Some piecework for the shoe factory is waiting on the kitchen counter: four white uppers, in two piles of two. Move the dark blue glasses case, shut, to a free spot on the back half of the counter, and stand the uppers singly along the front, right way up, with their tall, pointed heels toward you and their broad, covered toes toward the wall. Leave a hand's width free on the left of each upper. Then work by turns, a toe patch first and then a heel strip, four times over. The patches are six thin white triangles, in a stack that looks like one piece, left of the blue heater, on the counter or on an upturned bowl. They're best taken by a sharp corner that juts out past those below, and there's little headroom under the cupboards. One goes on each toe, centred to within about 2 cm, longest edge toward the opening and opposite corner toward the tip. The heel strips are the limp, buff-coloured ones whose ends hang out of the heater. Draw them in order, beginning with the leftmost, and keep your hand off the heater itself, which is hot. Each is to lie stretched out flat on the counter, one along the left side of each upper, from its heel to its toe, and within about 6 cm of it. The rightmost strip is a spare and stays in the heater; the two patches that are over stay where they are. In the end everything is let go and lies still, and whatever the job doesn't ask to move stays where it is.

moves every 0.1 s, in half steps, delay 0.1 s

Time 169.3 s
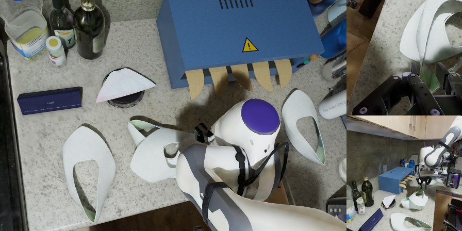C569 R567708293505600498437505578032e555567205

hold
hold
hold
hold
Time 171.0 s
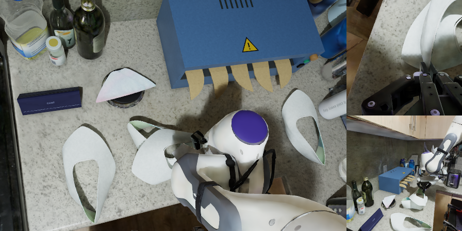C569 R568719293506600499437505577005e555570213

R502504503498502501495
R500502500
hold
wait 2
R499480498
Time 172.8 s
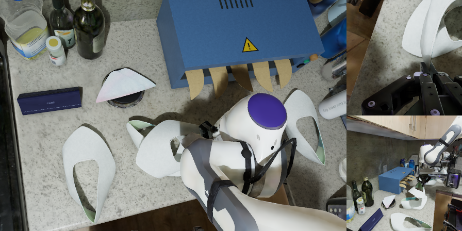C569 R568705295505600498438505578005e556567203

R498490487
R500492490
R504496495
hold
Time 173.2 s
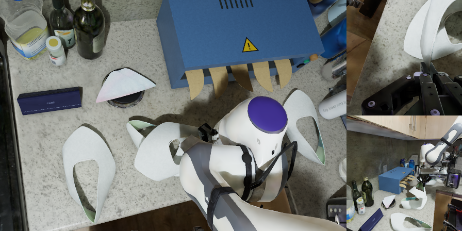C569 R568703293505600498438505578005e556566201

hold
R501504504
R500504503
R500504503
R501504504
R501504504
R501504504
R501504504
R501504504
R501502504
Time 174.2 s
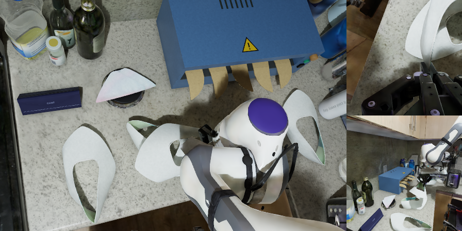C569 R568704293505600498437505578005e556566200

R501500504
R499500506
R499498506
R501500504
hold
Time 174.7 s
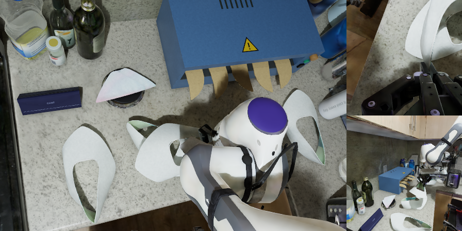C569 R568704293506600498437505578005e556566201

hold
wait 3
R512520486499510498495
R525542473499522498495
R537562459498532497495
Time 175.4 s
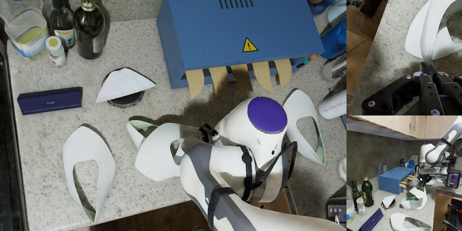C569 R569705292506600497440506580005e556566203

R545576450498536497495
R551560441496544498495
R553542437496548498495
R553518440496552498495
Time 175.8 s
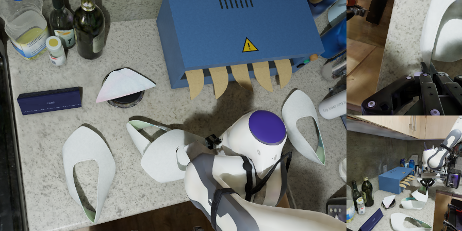C569 R576715285506600493458509590005e557567206

R551502444499554498495
R546494455499554498495
R541490461497556500495
R536488467496556501495
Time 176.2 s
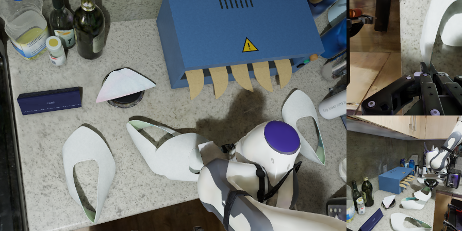C569 R584716280505599490484511598005e559568207

R532486472494556502495
R529484479492556503495
R527484486493558505495
R525486490495558506495
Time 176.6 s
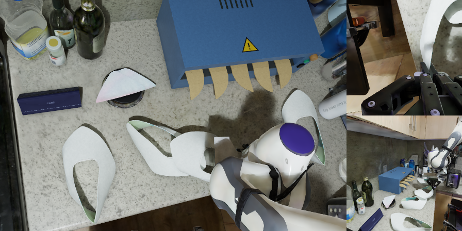C569 R590715277503599486511513598005e560568206

R524490493495560506495
R524492495493560507495
R524496500493558507495
R523496505493558507495
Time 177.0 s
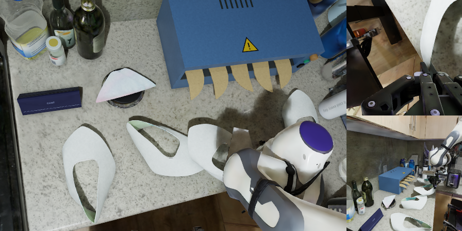C569 R594714276498599485539515591005e561568207

R523498508493558507495
R522498516493558510495
R520498525493558510495
R522500534495560511495
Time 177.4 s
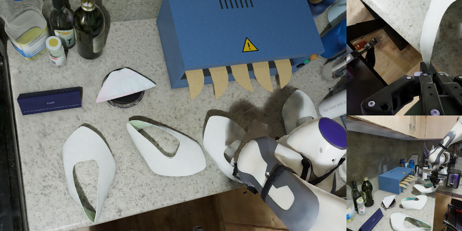C569 R598713278491598484562518576005e563569211

R522504541495560511495
R518520546495556511495
R516534550495552511495
R508532539496536508495
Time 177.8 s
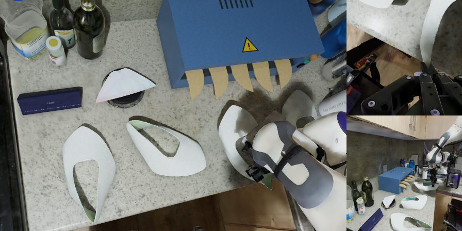C569 R602715284484598486580521556005e565572217

R501538532496522508495
R494538526497514507495
R489534525499510506495
R489532525501506504495
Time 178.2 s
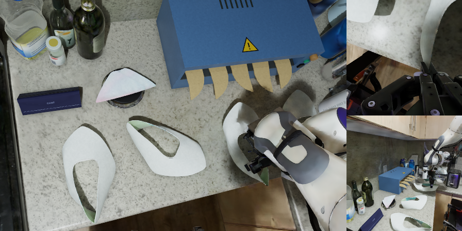C569 R603721287482597485584523549005e566576224

R490526524501506504495
R492518520502506503495
R494516516503504505495
R493516515505504504495
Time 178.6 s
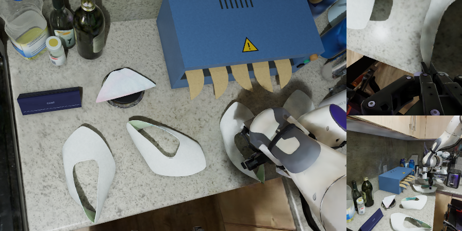C569 R603724289482597484584524548005e567578228

R492518513505504504495
R494518512505504504495
R495516511505502504495
R495510511505502504495
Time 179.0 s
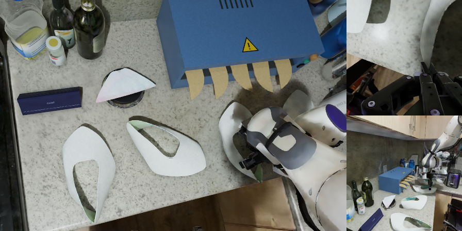C569 R602727289482597484585524548005e567579230

R497504510505502504495
R495502511505502504495
R495502511505502504495
R494502509505502504495
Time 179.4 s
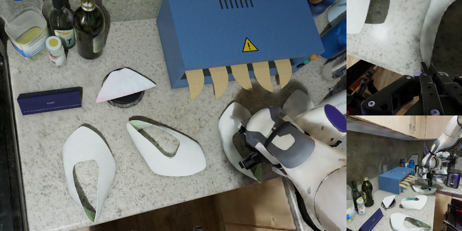C569 R602727290481597485585524547005e567580230

R497502507
hold
hold
hold
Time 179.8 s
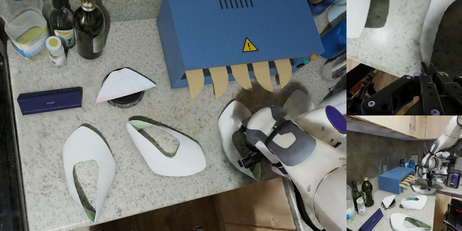C569 R602728291480597486585524547005e567580231

hold
hold
hold
R499498498500500500527
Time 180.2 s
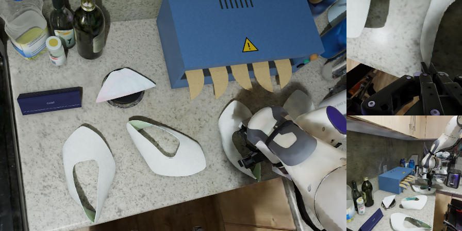C569 R602728291480597487585524547005e567580231

R499498498500500500527
R499498498500500500525
R499498498500500500515
R499498498500500500506
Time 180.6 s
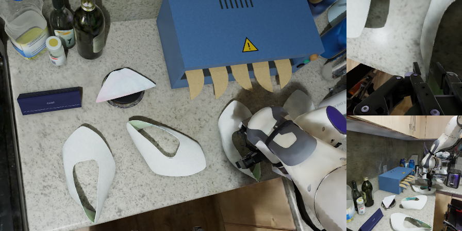C569 R602728291480597487585524547033e567580230

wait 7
R505470504
R510442507
R502420513502496499500
R492408513502490499500
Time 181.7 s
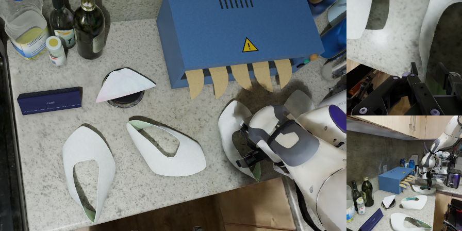C569 R602723293480597489585523548032e567578228

R464430511505482497500
R437458511508474494500
R414484510510468493500
R405502509511464492500
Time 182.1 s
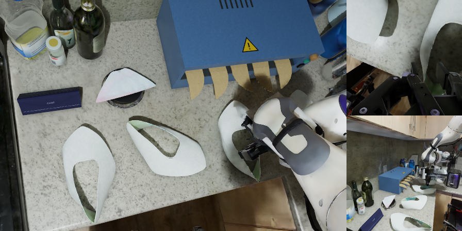C569 R595714298481598493580520557032e564575223

R405508509515464490500
R411506510515464490500
R414504510516464488500
R415502512516464488500
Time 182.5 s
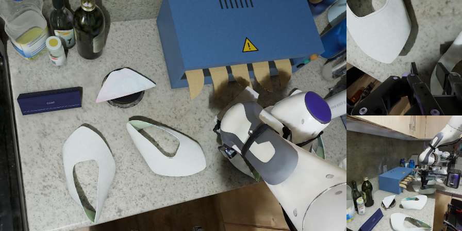C569 R580716302485599498569512571032e560573220

R415500512515464487500
R415502512513462488500
R413502513513462488500
R414502515515462487500
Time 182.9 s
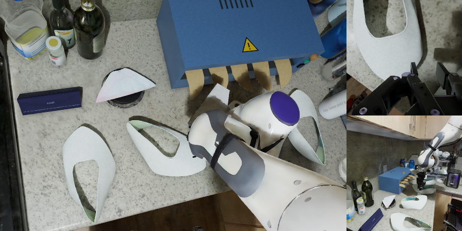C569 R567716305490599504556503583032e556572219

R416502516514464485500
R414504517514464485500
R412504519514464485500
R412506519514466485500
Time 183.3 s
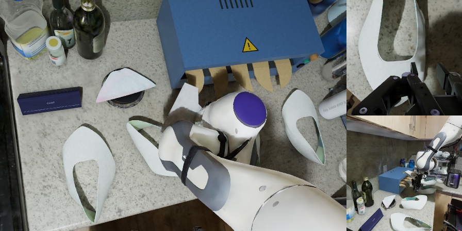C569 R553716309494599510538492592032e552572219

R417508518511470485500
R426510516510474486500
R437512515506480488500
R464514511504488492500
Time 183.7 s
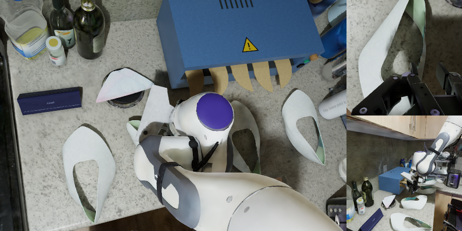C569 R541716312498599516523485596032e549572219

R474516511504490492500
R480514514504492492500
R478514514504492492500
R478514514503494493500
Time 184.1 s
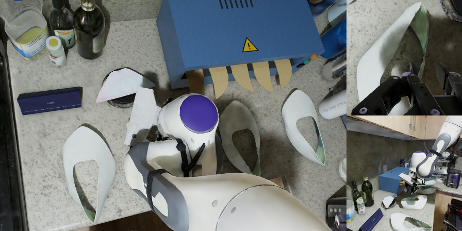C569 R536716313499598518516482597032e547573220

R479514512503494493500
R482514516503496493500
R484514516503496493500
R484514516503496493500
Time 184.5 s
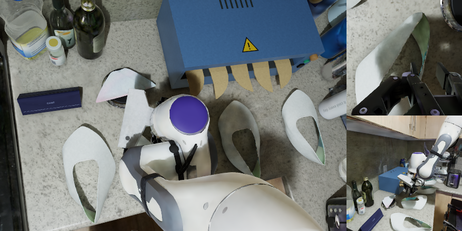C569 R533716313500598519512481597032e546573220

R488512514503498493500
R494512512
R498512511
R500512510
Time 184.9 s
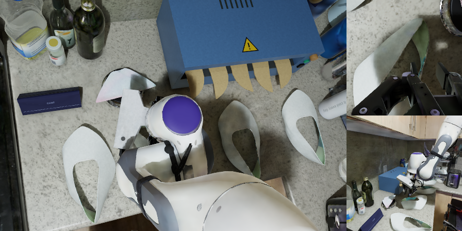C569 R531716314501598520511480597032e545573221

R503512510
R501512509
R499512508
R499508506
